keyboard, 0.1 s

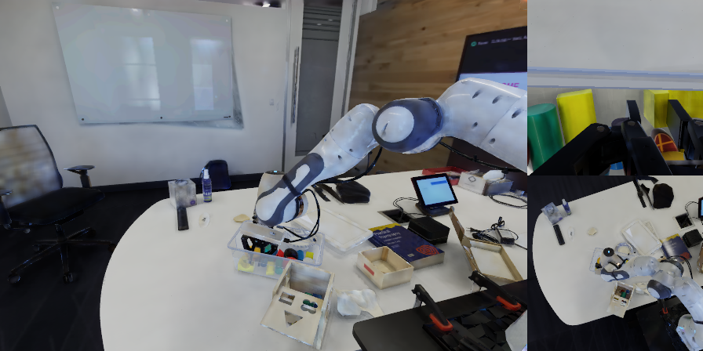R -17 618 772, -17 98 -7, -96 -15 22, 28. Camera 664, 1 35 94, 100 -2 0

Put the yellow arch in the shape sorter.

> r1 x1
